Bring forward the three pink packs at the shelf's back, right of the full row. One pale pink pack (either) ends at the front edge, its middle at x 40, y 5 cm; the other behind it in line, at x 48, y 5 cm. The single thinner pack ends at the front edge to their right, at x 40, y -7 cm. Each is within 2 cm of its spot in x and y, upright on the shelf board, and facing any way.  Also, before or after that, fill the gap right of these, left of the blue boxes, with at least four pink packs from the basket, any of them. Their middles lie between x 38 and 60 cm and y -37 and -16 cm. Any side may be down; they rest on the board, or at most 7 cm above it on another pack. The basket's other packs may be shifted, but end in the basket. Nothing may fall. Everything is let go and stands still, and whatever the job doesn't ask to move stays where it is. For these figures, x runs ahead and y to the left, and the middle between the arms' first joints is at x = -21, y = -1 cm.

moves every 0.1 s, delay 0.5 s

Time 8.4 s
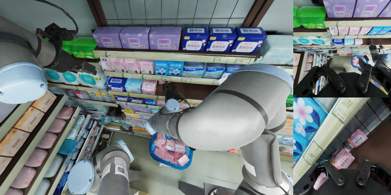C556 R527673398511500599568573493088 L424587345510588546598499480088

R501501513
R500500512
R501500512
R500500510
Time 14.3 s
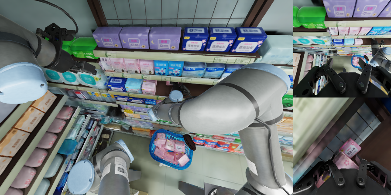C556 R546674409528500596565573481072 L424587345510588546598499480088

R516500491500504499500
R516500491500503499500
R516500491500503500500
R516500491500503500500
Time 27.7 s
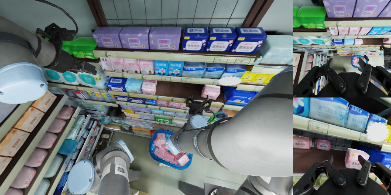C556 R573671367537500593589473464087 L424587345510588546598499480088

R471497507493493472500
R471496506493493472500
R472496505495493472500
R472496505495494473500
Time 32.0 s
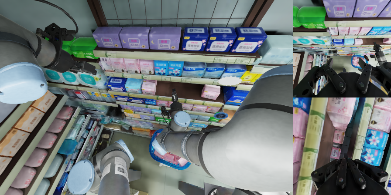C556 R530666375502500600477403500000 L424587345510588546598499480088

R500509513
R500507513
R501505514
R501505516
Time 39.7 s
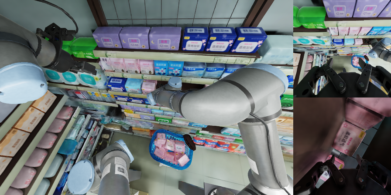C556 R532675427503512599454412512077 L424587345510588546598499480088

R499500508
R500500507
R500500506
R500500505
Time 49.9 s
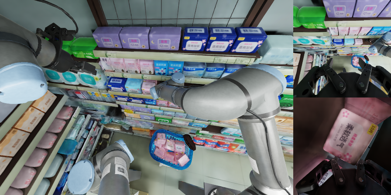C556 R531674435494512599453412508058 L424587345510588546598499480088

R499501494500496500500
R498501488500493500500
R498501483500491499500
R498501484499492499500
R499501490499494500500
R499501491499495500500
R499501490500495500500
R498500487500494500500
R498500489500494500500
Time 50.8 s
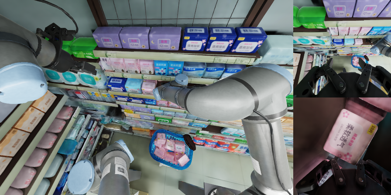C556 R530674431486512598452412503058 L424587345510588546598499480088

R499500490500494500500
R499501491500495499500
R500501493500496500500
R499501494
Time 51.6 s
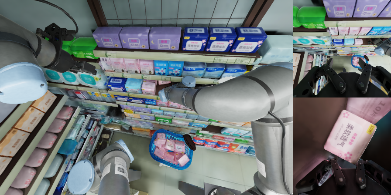C556 R529674424472512595452412497058 L424587345510588546598499480088

R500501496500498500500
R500501496500498500500
R499500496
R500500496499498500500
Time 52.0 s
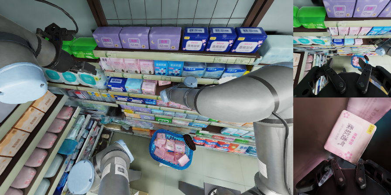C556 R529674422468512594452412495058 L424587345510588546598499480088

R500500496
R500501496500498500500
R500500497
R499500497500498500500
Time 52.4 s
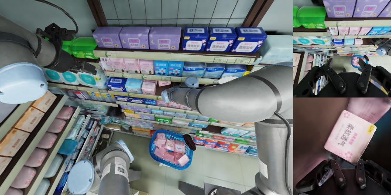C556 R528675421466512593452412493058 L424587345510588546598499480088

R499501497
R500501496500498500500
R500500496
R500500496500498500500
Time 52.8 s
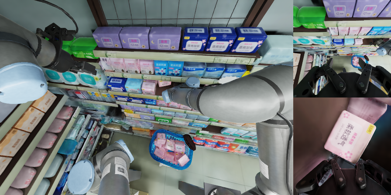C556 R528674420464512592453412493058 L424587345510588546598499480088

R500500497
R499500498
hold
hold
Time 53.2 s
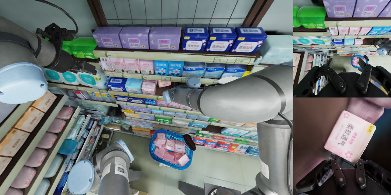C556 R528675419462512592453412492058 L424587345510588546598499480088

hold
hold
R500500499500499499519
R500500499500499499519
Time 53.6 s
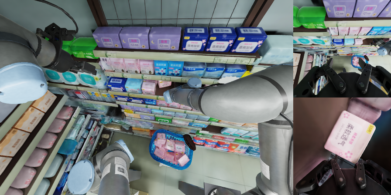C556 R528675418461512591453412491058 L424587345510588546598499480088

R500500499500500500519
R500499501500501500508
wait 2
R500498500
hold
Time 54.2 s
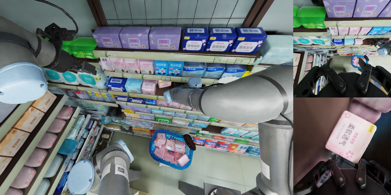C556 R528675418460512591453412491073 L424587345510588546598499480088

hold
hold
hold
R506500500500502500500
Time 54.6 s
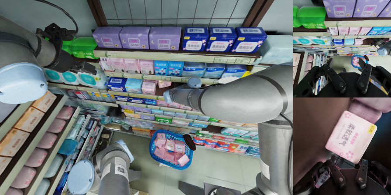C556 R528675418461513591452412491077 L424587345510588546598499480088

R512500499500505500500
R517500499500507500500
R517500499500508501500
R516500499500508501500
R511500499500505500500
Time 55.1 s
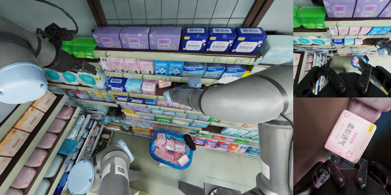C556 R528675418461512591452412491077 L424587345510588546598499480088

R511500499500505500500
R512500499500505500500
R517500499500508500500
R516499499500507500500
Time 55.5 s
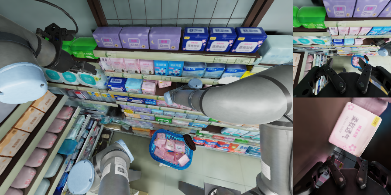C556 R534675417469512594452412495077 L424587345510588546598499480088

R516499499500508500500
R510500499500505500500
R511500499500505500500
R512500499500505500500
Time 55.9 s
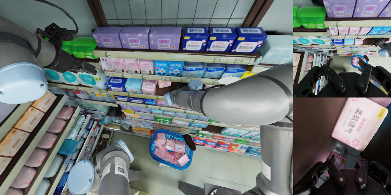C556 R539675417476512596452412499077 L424587345510588546598499480088

R517500499500507501500
R517500499500508501500
R516500498500508500500
R510500499500505500500
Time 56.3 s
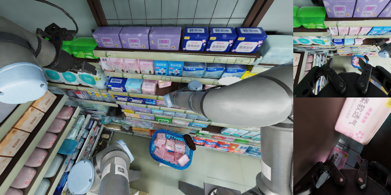C556 R544675417484512598452413503077 L424587345510588546598499480088

R511500499500505500500
R512500499500505500500
R516500499500507500500
R513500499500506500500
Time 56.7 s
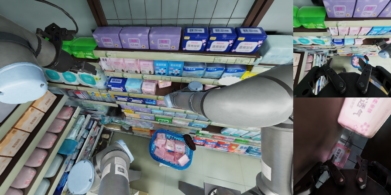C556 R550675416492512599453412507077 L424587345510588546598499480088

R512500499500506500500
R510500499500505500500
R508500499500504500500
R507500499500503501500
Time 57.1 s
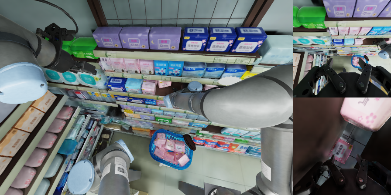C556 R555675416500512599453412511077 L424587345510588546598499480088

R507500499500503500500
R507500499500503500500
R507501499500503500500
R506501499500503500500
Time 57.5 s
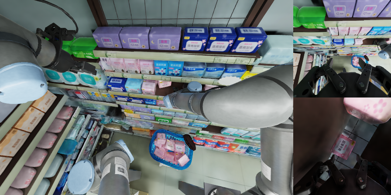C556 R559675416507512599454413514077 L424587345510588546598499480088

R506501499
R505501500500502500500
R504501500500502500500
R504501500
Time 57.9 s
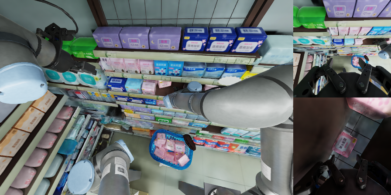C556 R561674415510512599454412515077 L424587345510588546598499480088

R503501499500502500500
R503502500
R503502500499502500500
R502502500
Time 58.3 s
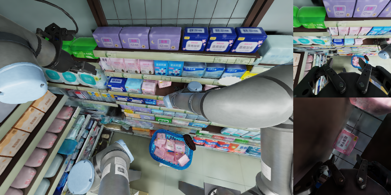C556 R564674415513512598455412517077 L424587345510588546598499480088

R503501500500502501500
R502500500
R503501500
R502502499499501500500
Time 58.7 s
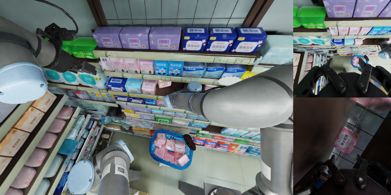C556 R565674415516512598455412518077 L424587345510588546598499480088

R503502499
R503502499500502500500
R502500500
R502500500
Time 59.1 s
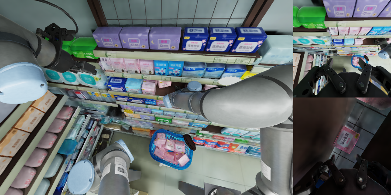C556 R566674415517512598456412518077 L424587345510588546598499480088

R501502500
hold
hold
hold
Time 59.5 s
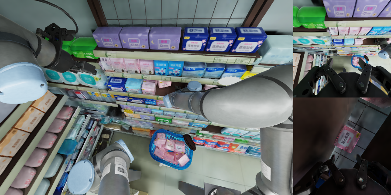C556 R567674415519512597456412519077 L424587345510588546598499480088

hold
hold
hold
hold
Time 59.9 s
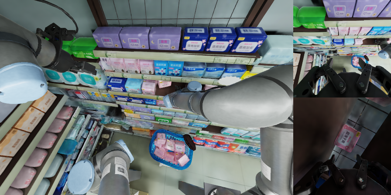C556 R568674415519512597456412519077 L424587345510588546598499480088

R501500506500501500500
R502500511500502500500
R503500515500503500500
R503500513
R503500512500503500500
R502500511
R502500509
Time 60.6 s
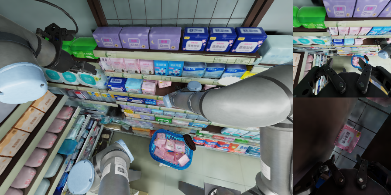C556 R568675416520512597456412520077 L424587345510588546598499480088

R501500508500501500500
R502500507
R501500507
R502500506500502500500
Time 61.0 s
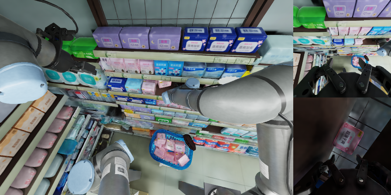C556 R569675421523512597457412521077 L424587345510588546598499480088

R501501506
R502501506
R500500505
R501500504
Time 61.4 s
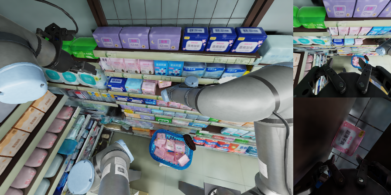C556 R569674424524512596457412522077 L424587345510588546598499480088

R501500504
R501500504500501500500
R501500504
R501500503
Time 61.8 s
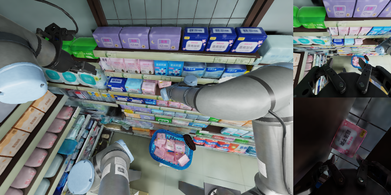C556 R569675426526512596457412522077 L424587345510588546598499480088

R500500502
R501500502
R501500502
R501500503500501500500
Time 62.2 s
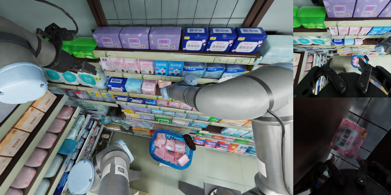C556 R570675428526512596457412522077 L424587345510588546598499480088

R500500503
R500500503
R500500502
R500500502
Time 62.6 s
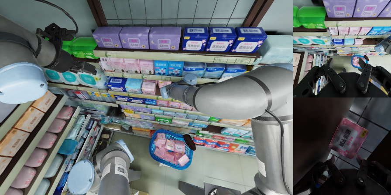C556 R570675429526512596457412523077 L424587345510588546598499480088

R501501503
R501501502
hold
hold
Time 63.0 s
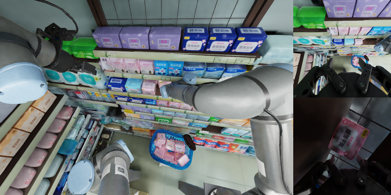C556 R570675430527512595458412523077 L424587345510588546598499480088

hold
R500500500500501500475
R500500500500501500475
R500500500500501500476
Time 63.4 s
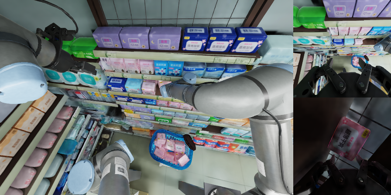C556 R570675430527512595458412523077 L424587345510588546598499480088

R499500500500500500490
hold
hold
hold
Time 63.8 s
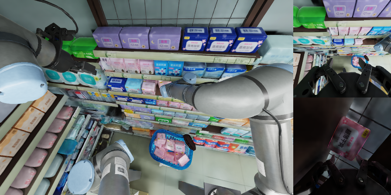C556 R570675430528512595458412523069 L424587345510588546598499480088

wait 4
R502501493
R503501488
R504501483
R504501484
R505501483
R504501484
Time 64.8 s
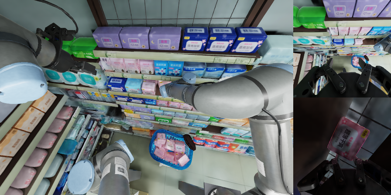C556 R570674430528512595458412523052 L424587345510588546598499480088

R504501484
R504500484
R504500484
R504500484
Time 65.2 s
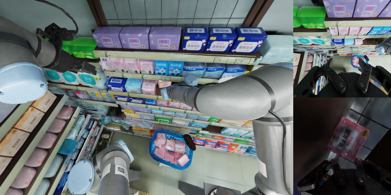C556 R572674425528512595458412523052 L424587345510588546598499480088

R503501486
R503501487
R503501489
R500500490
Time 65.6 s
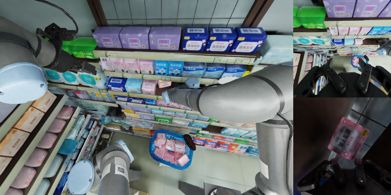C556 R573674420528512595458412523052 L424587345510588546598499480088

R496500492
R494500493
R494501495
R495501495
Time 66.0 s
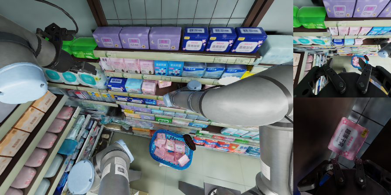C556 R574674415528512595458412523052 L424587345510588546598499480088

R495501495
R495500495
R496500496
R496500496
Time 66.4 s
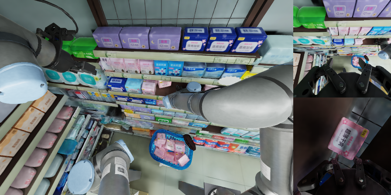C556 R573674412528512595458412523052 L424587345510588546598499480088

R497501497
R497500497
R498500497
R498501497
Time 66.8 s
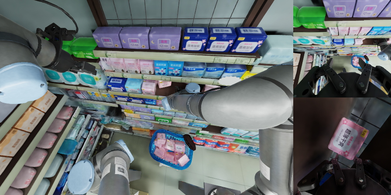C556 R571674411528512595458412523052 L424587345510588546598499480088

R498501498
R498500498
R497500497
R497500497
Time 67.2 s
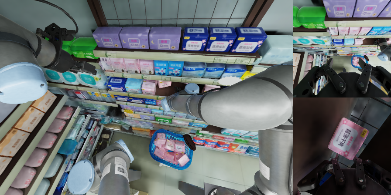C556 R570674410528512595458412523052 L424587345510588546598499480088

R498501497
R498501498
R498500497
R497500497
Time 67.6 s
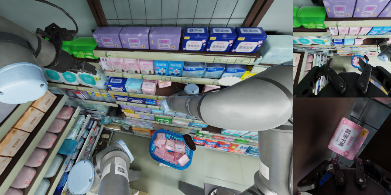C556 R569674409528512595458412523052 L424587345510588546598499480088

R498500497
hold
hold
hold
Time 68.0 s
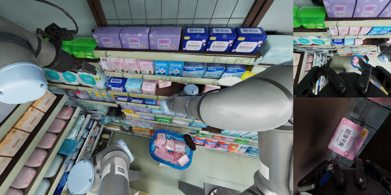C556 R569675408528512595458412523052 L424587345510588546598499480088

hold
R500500500500500500525
R500500500500500500525
R500500500500500500524
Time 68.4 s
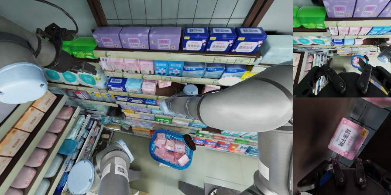C556 R568674408528512595458412523052 L424587345510588546598499480088

R500500500500500500513
hold
hold
hold
hold
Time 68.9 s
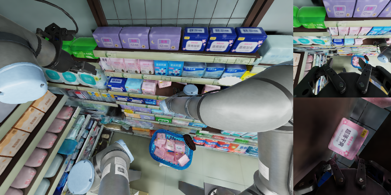C556 R568675408528512595458412523070 L424587345510588546598499480088

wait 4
R502500499
R505500499
R507500499
R506499499
R505498499
R504498499
R504498500
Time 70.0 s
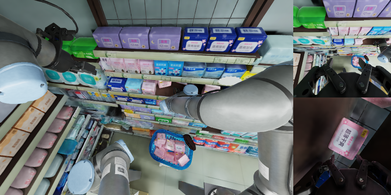C556 R568675407528512595458412523077 L424587345510588546598499480088

R504498500
R504498500
R503498500
R503498500
